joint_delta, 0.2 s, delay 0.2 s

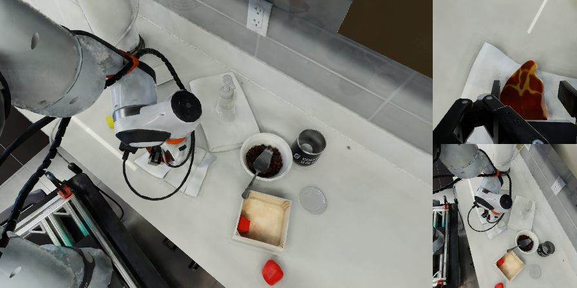R joints 25 9 -7 -151 51 147 22, 349 169 37, -18 37 -91, 78 62 10, 65. Camera 242 -236 820, 29 33 -90, 75 -66 0

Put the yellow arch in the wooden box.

R506472498488457498520499
